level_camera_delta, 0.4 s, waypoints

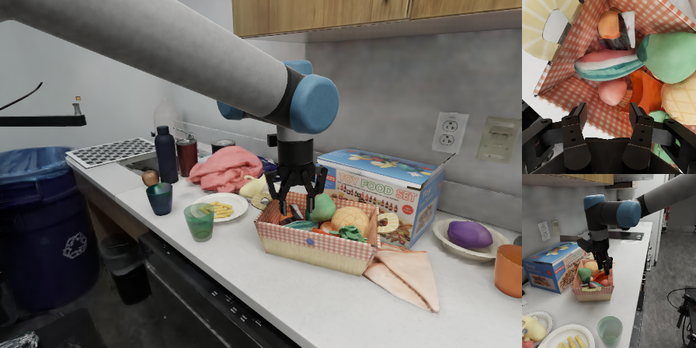R 75 300 547, 4 100 -7, 98 -3 17, 50. Camera 431, -1 37 93, 100 2 0

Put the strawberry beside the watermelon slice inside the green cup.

R511584505501503502501
